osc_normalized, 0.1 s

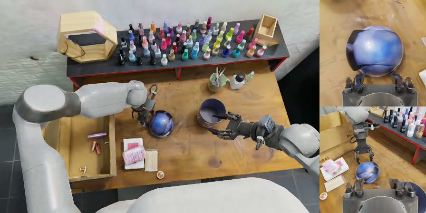R 325 -226 249, 42 62 -67, 80 -60 -6, 61. L 428 15 20, -11 -19 -98, -87 49 0, 63. Camera 121 -1 1070, 33 -4 -94, -11 -99 0

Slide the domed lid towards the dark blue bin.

[0.000, 0.000, 0.000, 0.000, 0.000, 0.000, -0.40, -0.022, -0.033, -0.003, -0.030, 0.019, -0.011, -0.40]
